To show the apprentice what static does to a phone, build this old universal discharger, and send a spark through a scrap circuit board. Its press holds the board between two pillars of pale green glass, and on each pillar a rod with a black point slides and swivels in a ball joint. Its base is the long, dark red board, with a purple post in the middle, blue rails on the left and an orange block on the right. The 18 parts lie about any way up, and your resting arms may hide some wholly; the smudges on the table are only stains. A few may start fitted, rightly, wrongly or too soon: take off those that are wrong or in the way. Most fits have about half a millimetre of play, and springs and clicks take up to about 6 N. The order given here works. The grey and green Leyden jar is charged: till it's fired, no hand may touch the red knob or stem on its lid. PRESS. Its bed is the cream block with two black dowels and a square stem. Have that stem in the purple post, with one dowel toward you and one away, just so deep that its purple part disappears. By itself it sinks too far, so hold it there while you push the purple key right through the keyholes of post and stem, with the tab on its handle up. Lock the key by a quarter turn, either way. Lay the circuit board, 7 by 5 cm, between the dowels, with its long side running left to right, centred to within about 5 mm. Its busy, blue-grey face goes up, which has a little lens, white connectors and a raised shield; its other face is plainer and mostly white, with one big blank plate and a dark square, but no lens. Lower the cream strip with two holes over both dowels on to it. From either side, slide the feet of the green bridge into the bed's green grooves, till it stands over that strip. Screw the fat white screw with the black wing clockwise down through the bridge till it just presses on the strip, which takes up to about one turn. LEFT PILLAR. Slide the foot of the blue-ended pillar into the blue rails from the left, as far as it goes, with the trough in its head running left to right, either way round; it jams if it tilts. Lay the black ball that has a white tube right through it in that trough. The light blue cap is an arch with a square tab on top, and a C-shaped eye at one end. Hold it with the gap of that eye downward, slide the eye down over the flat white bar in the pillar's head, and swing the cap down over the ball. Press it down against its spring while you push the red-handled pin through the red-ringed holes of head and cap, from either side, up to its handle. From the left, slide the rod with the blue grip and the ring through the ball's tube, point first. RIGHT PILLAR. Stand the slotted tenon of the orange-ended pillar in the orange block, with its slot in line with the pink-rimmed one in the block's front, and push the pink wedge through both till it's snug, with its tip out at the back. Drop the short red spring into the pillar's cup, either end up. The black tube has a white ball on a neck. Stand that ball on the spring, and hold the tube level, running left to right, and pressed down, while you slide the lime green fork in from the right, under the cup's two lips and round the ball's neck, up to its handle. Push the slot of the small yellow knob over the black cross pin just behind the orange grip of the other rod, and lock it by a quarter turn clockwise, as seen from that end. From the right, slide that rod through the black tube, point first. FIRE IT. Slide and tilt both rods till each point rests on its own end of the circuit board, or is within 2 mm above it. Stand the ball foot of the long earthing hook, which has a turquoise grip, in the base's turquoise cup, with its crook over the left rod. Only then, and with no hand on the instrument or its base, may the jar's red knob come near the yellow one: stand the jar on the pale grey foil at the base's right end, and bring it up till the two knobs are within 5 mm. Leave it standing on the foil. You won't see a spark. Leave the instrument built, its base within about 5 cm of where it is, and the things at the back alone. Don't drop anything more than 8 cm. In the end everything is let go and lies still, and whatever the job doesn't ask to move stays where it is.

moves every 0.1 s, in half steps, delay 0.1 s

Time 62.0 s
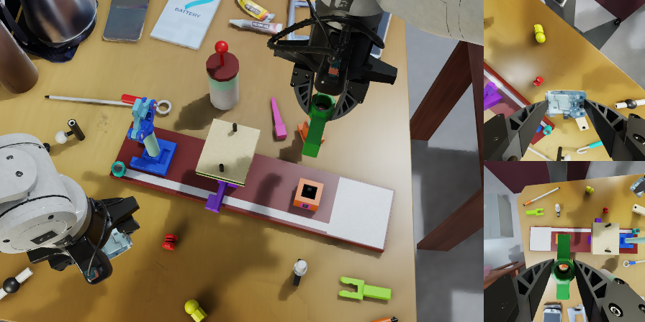C566 R527657338492597475404500528032e566566287 L452686300508599507411510455068e387599248

L536468524506516497490
L545462530506522499490
L556454540508524497490
L558458544506528497490
L558462544506530499490
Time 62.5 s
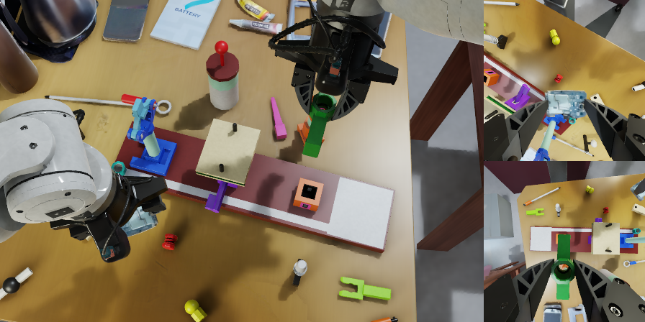C566 R528657338493597475404500528032e566566287 L462677307511599509405513472068e390605256

L554468539506524501490
L556474540504526502490
L560476544502530502490
L555482537502524502490e540494564
L552486539502524504490e544478569
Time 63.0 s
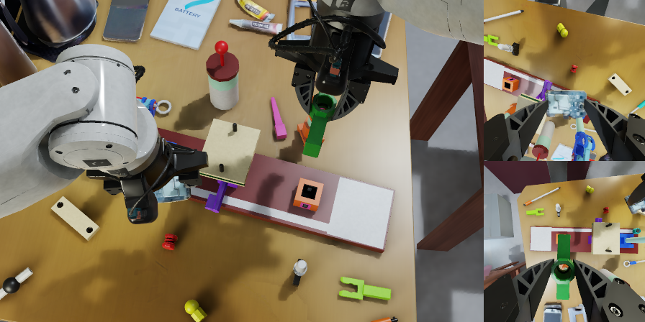C566 R528657338493597475404500528032e566566287 L475671316511599508401511496068e400612271

L554484547501528508490
L552486543499524508490
L552490541497524508490
L550492543497522508490
L546492539497518508490
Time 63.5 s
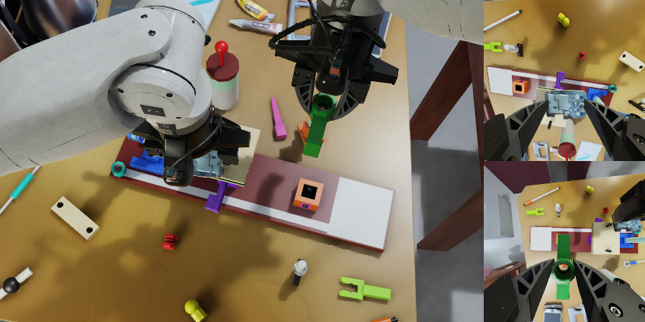C566 R528657338493597475404500528032e566566287 L487670326506600504402505517068e412606286

L536494528497514506490e546462539
L526502521497510506490e536466528
L518508520500508504490
L517510514500508502490
L513510509500506502490
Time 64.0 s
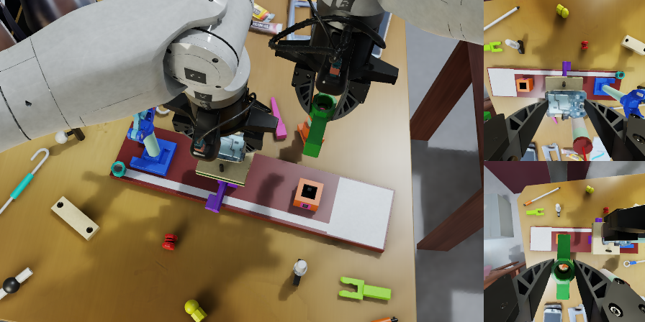C566 R528657338493597475404500528032e566566287 L494671332502600501404502526068e423600295

L513510507498504502490e521468514
L508510503e515460511
L499504508
L500506504
L502510500e506476505
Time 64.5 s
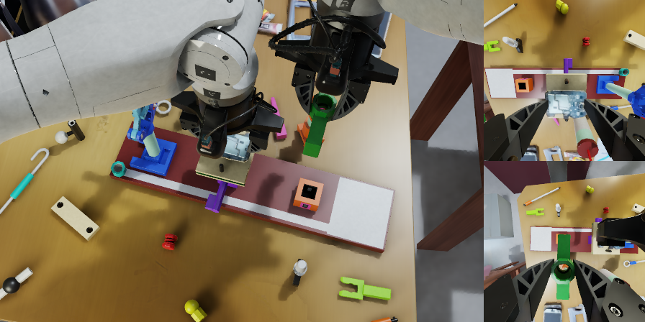C566 R528657338493597475404500528032e566566287 L495673333501600500404501528068e426596297

L502510498e508468505
L498500504
L502496504
hold
hold
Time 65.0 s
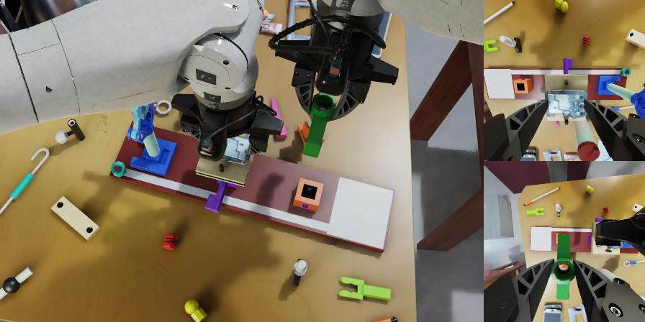C566 R528657338493597475404500528032e566566287 L495675333501600499404501529068e426592297

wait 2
L498502498500502502490
L496506496498504502490
L496510496
L498514498e508482503
L498516498e508478503
L496504504
hold
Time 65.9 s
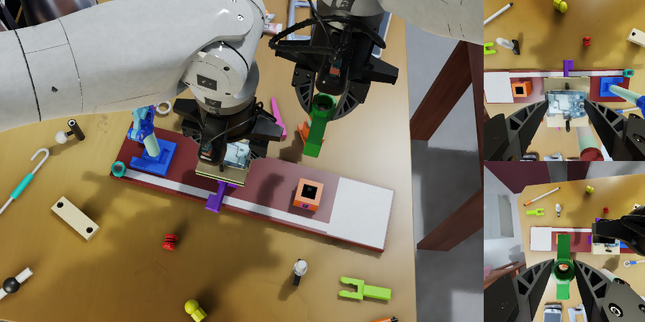C566 R528657338493597475404500528032e566566287 L495678332500600498405501530068e427590298

hold
hold
L500500500500500500514
L500500500500500500510
L500500500500500500508
